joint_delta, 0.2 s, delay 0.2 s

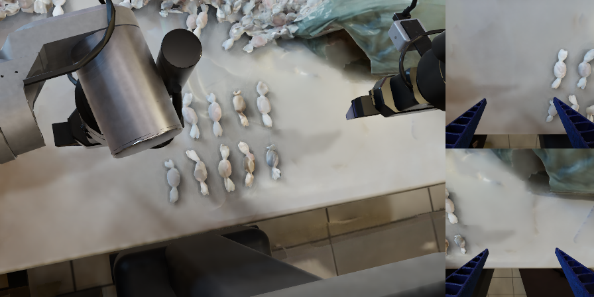R joints -48 -79 56 -130 -74 79 -26, 239 -259 101, 0 0 -100, 1 -100 0, 103. L joints -55 57 -63 -122 65 86 13, 261 159 65, 0 1 -100, 1 -100 -1, 103. Camera 177 173 718, 6 -25 -97, -17 -96 24

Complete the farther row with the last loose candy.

R500500500500500500500501 L530598527436528477527501
